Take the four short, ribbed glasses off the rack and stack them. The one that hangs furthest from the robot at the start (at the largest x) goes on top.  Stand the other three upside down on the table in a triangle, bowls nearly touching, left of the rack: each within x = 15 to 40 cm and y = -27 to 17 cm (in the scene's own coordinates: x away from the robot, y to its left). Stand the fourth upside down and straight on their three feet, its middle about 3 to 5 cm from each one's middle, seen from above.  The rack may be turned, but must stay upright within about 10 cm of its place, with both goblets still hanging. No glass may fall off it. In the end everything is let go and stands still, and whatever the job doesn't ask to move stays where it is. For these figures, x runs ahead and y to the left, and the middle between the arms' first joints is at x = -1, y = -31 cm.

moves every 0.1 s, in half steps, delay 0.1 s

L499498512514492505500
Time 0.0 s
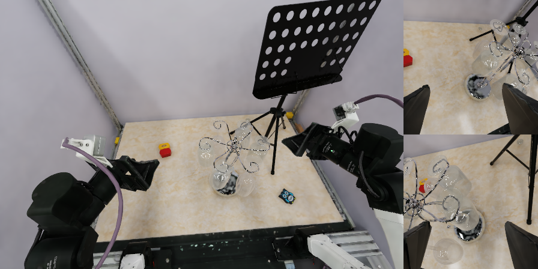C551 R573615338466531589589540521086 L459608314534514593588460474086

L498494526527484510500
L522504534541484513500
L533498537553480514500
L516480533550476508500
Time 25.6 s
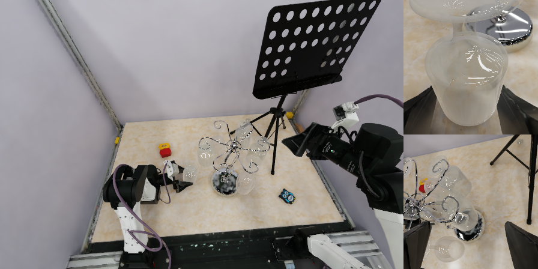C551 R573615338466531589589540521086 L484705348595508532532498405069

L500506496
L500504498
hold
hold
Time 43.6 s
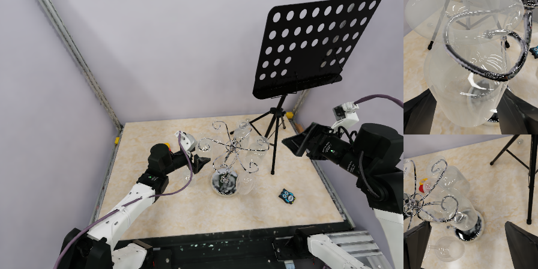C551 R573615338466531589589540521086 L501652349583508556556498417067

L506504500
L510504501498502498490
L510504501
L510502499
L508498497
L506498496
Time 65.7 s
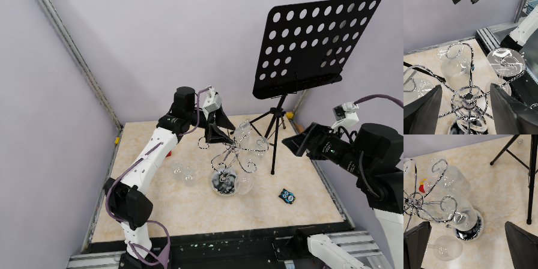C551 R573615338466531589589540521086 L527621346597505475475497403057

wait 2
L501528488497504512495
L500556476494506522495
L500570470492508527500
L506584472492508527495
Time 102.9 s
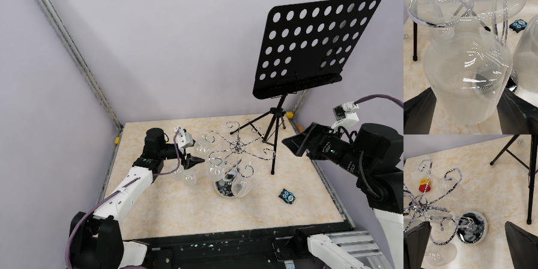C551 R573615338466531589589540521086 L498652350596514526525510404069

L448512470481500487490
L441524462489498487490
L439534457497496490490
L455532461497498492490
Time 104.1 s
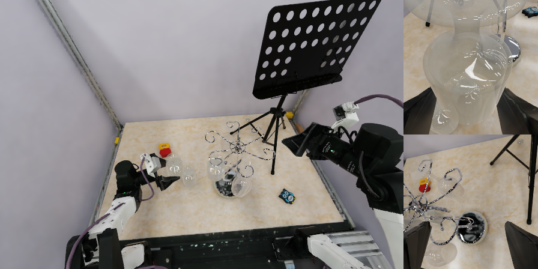C551 R573615338466531589589540521086 L470671339589506545544505411069

L463584481494484500490
L473572488492488499490
L478582496490486501490
L482588503488482503490
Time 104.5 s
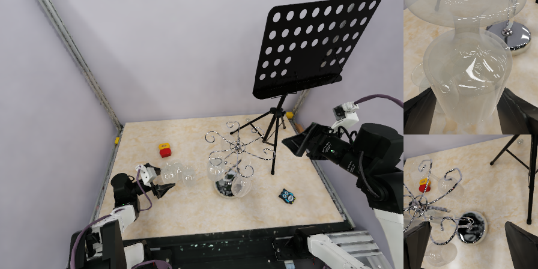C551 R573615338466531589589540521086 L464680336585506553552505415069

L481600507486478505490
L481588507486478503490
L491578509488482505490
L499566512490486505490
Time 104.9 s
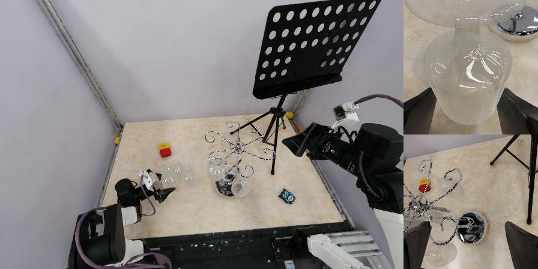C551 R573615338466531589589540521086 L462692336580510558559502419069

L505562510488490505490
L512560505486492503490
L512554501486494501490
L508542497488496501490
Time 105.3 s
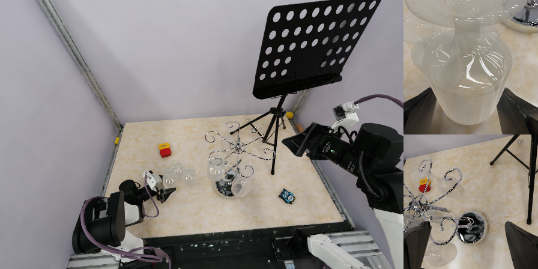C551 R573615338466531589589540521086 L461699338577514562563502422069

L508538495488498499490
L511532493488500499490
L515536489486500499490
L517540487482502499490
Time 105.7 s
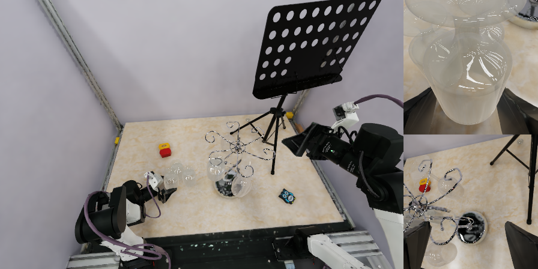C551 R573615338466531589589540521086 L462702339576515563564502423069

L517540487482500499490
L513538487482500499490
L511536487484500497490
L509530489486500497490
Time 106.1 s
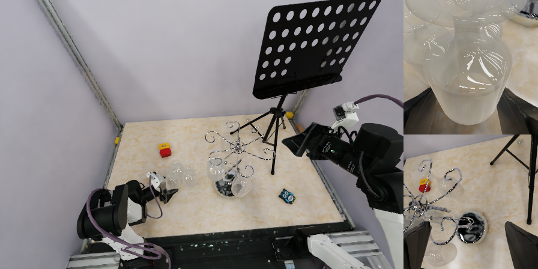C551 R573615338466531589589540521086 L463704339576517563563500423069

L507528486486500497490
L507524486488500497490
L509522487488502497490
L507520488488502497490
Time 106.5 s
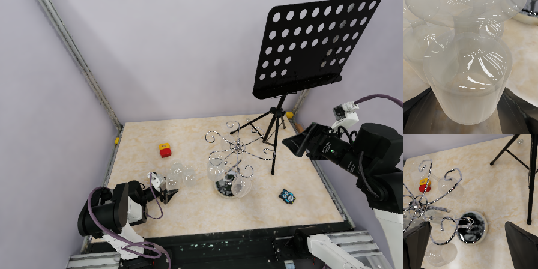C551 R573615338466531589589540521086 L463705338576518563564499423069

L507514490490502497490
L502508494494500500490
L502508494
L500506496
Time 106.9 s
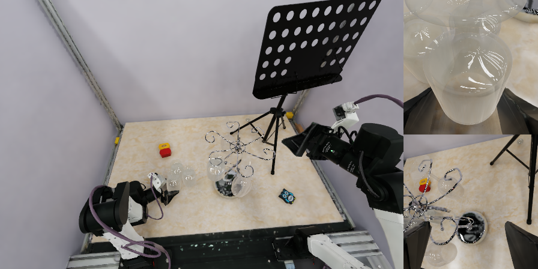C551 R573615338466531589589540521086 L464707337576519562563497423069

L500504498
hold
hold
hold
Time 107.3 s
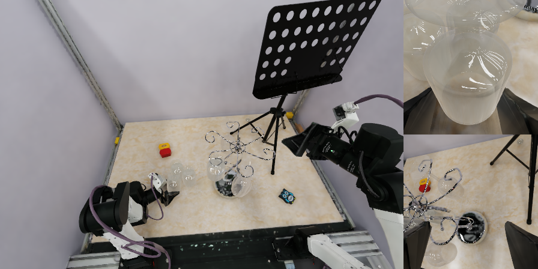C551 R573615338466531589589540521086 L464708337576520561563494423069

L500496502
L500496502
L500496502
L500496502
L500496502
L500496502
L505494516506506498490
L510492531512510495490
L514508529508510497490
L514524525504508496490
L511514513502506496490
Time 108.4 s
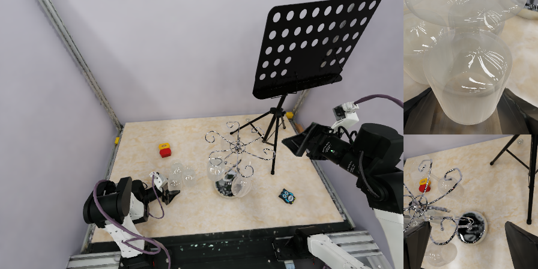C551 R573615338466531589589540521086 L465710339578520560562495421069

L505502512504504498490
L501488514506502498490
L501488514506502498490
L501488512506502498490
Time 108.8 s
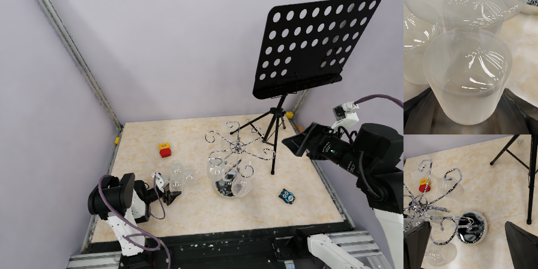C551 R573615338466531589589540521086 L466712339579520558561494421069

L501488512506502498490
L501494512506502498490
L502504506
L502514500
L502520496
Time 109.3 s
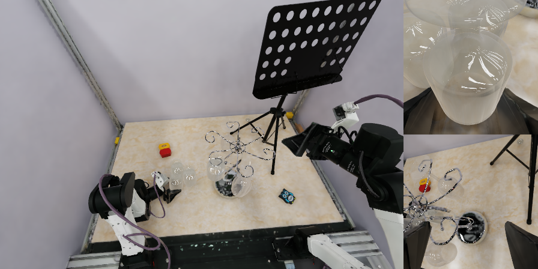C551 R573615338466531589589540521086 L466712341579518559561497420069

L502514498
L502508498
L500506496496502498514
L500506496494500498510
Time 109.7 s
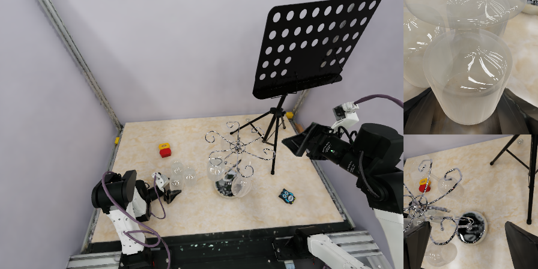C551 R573615338466531589589540521086 L466713341579517559560498420069

L500506496494500498509
L502510494494500498500
L501510492494500498500
L501510492494500498500
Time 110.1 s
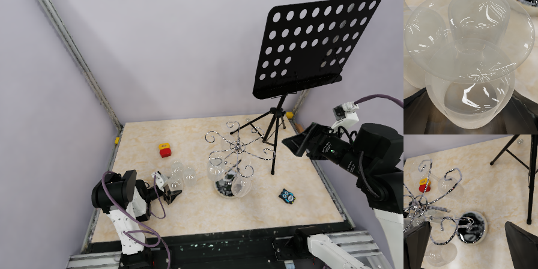C551 R573615338466531589589540521086 L466713341579517559560498420079

L495492490
L491472487
L483446483498500502508
L476426478500500502508
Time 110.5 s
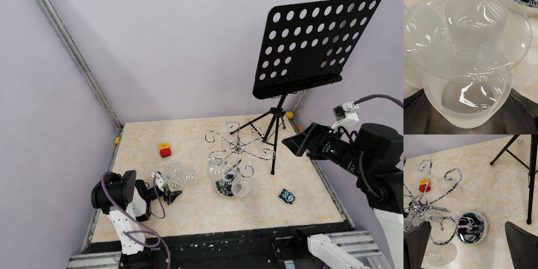C551 R573615338466531589589540521086 L466711341580517558559496419079

L474428470498500502507
L477448460490502501500
L487486463484502499500
L494510469482502499500
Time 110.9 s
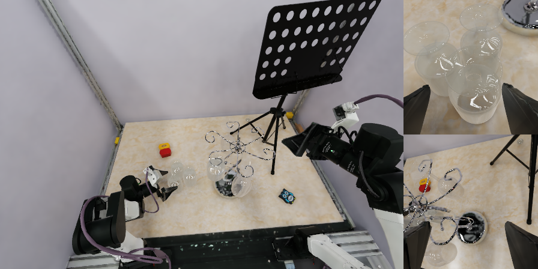C551 R573615338466531589589540521086 L462696340579514560560504420086

L499520482484502499500
L499520488488500499500
L496512494
L496506498
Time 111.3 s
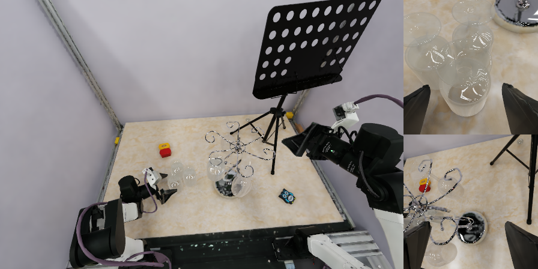C551 R573615338466531589589540521086 L462697337580517558559497419086

L496504498
hold
hold
hold
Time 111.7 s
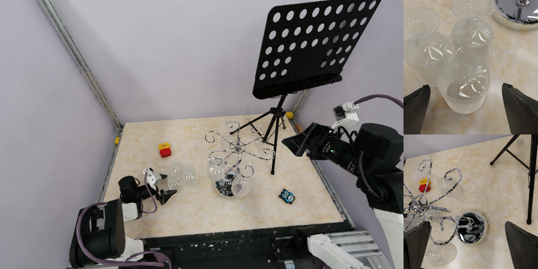C551 R573615338466531589589540521086 L462698337580518558559496419086

L500496502
L500496502
L500496502
L500496502
L500496502
L500496502
L488490495496484500500
L479484490490468499500
L481456489492452499500
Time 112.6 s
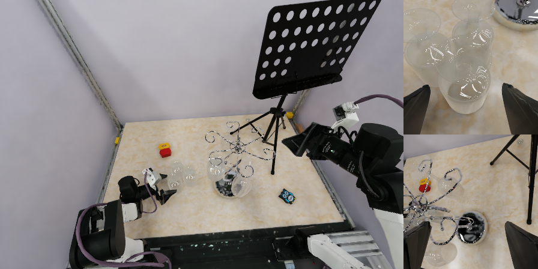C551 R573615338466531589589540521086 L461696337579517559560498420086

L487446483488442497500
L515428487495440492500
L537422491499440486500
L557434486499448480500
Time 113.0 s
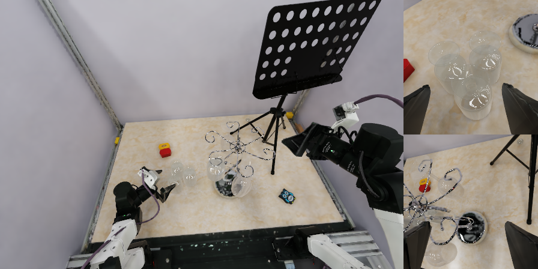C551 R573615338466531589589540521086 L462679336565510575574510434086

L559444486498450478500
L558454480494454477500
L556448476495456480500
L554436472497458484500
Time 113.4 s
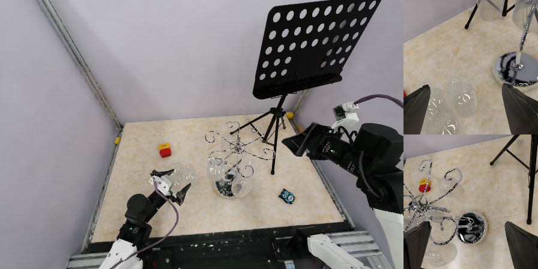C551 R573615338466531589589540521086 L482663327561497579579508440086

L552426472499456490500
L548414473499458488500
L544410475499458486500
L542418479501468488500
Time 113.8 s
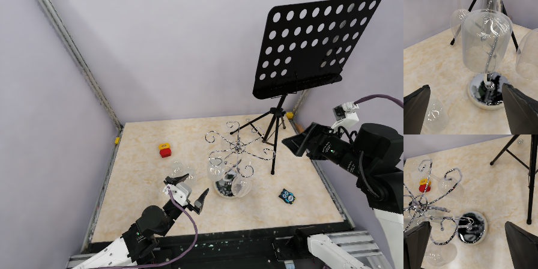C551 R573615338466531589589540521086 L496651318559492581581503441086

L542420477501478488500
L521442492501482490500
L502460502501484492500
L489480511501484492500
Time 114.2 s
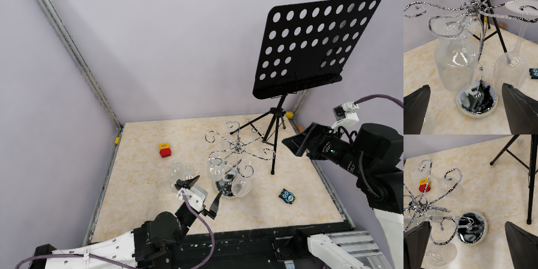C551 R573615338466531589589540521086 L505642313555491583583502445086

L491492511500488496500
L493492508500490496500
L495492508500492496500
L498494506500494496500
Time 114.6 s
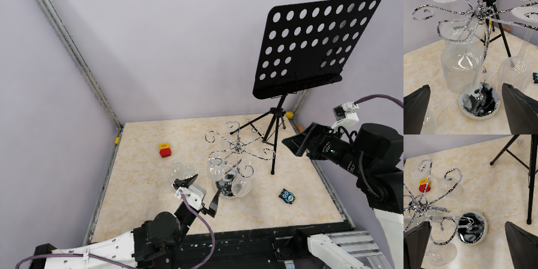C551 R573615338466531589589540521086 L504641314552490585586501448086

L500494504
L502494500
L502494498
L502496498
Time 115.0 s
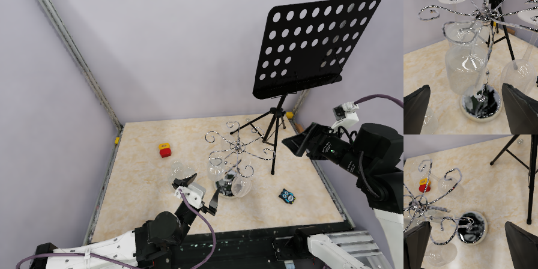C551 R573615338466531589589540521086 L503641314549489587587500451086

hold
hold
L502504500
hold
hold
L502504498
L502504498
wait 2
L509522509506504500500
L514542521510506499500
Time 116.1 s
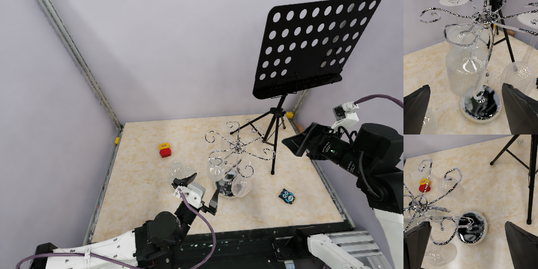C551 R573615338466531589589540521086 L503640314549489586587499451086

L519568536512504503500
L519584544510502507500
L516562533508502505500
L518534533508504499500
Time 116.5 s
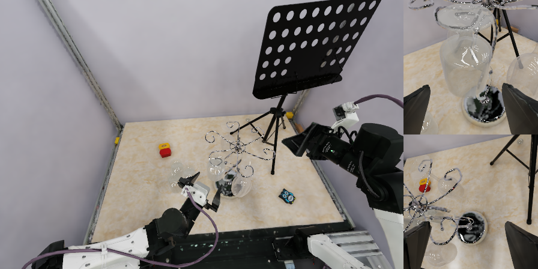C551 R573615338466531589589540521086 L506650320550489586587504450086

L514504531507502492500
L515500535507500492500
L516502531
L510492521502502494500
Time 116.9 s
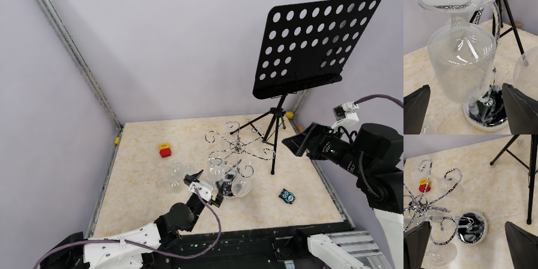C551 R573615338466531589589540521086 L509655325551489586586506450086

L505482518503500492500
L503478518503498492500
L503484520502496494500
L502492522500494498500
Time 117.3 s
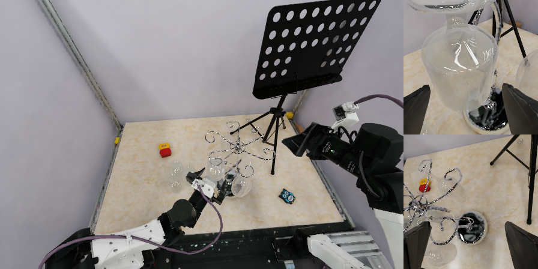C551 R573615338466531589589540521086 L510656328551489585586507450086

L502494522500494498500
L502492524500494498500
L499492520500494496500
L497492514
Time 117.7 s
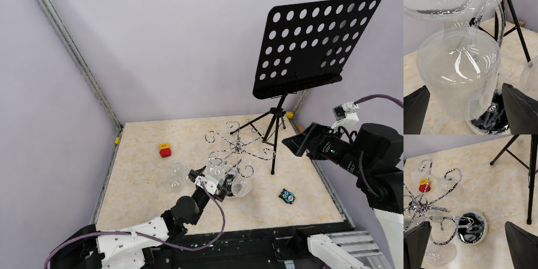C551 R573615338466531589589540521086 L511656330550490586587508451086

L495490508
L494488506502498494500
L494488506502498494500
L496488506
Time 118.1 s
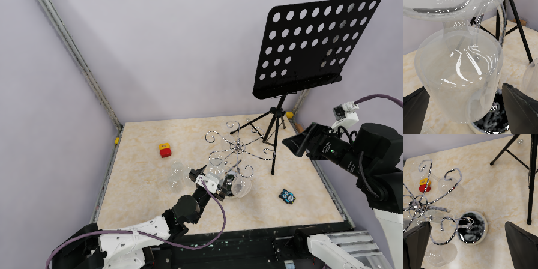C551 R573615338466531589589540521086 L512657331549490586587508451086

L496490506
L498492504
L498496502
hold
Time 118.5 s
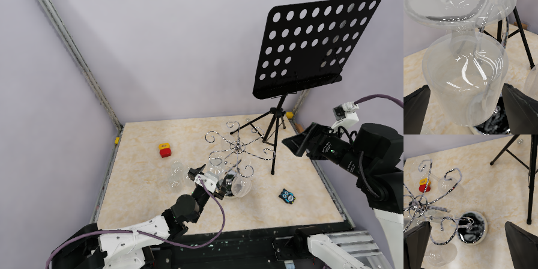C551 R573615338466531589589540521086 L511655332548489587588507452086

hold
hold
hold
L500500500498500500466
L500500500498500500466
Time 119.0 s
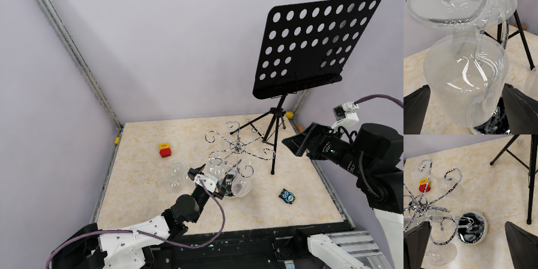C551 R573615338466531589589540521086 L511655331548488587588507452082

L500500500498500500474
L500502500498500500486
L500500500498500500486
L500500500498500500486
L496494496496498502490
